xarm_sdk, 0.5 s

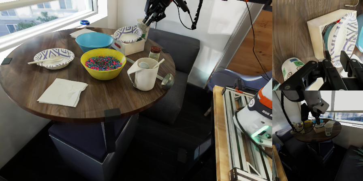R 582 -223 138, 43 34 -84, 55 64 54, 26. Camera 352 534 364, 22 -71 -66, -92 -38 10
arm.set_servo_cartesian([582.2, -223.3, 138.2, 147.1, 5.1, 135.9])
arm.set_gripper_position(252)

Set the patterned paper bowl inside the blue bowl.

arm.set_servo_cartesian([595.7, -211.6, 113.7, 147.4, 5.5, 136.0])
arm.set_gripper_position(255)
